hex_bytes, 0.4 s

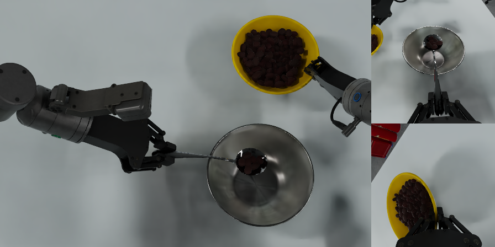R 212 829 442, -31 69 65, 68 64 -35, 5. L -26 790 280, 81 57 -12, -9 -8 -99, 14. Camera 895, 0 92 39, 100 0 0

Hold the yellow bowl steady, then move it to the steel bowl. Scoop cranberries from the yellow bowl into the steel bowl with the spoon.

8838BD7A07D784F857FFF82B8048388027E881EFFF
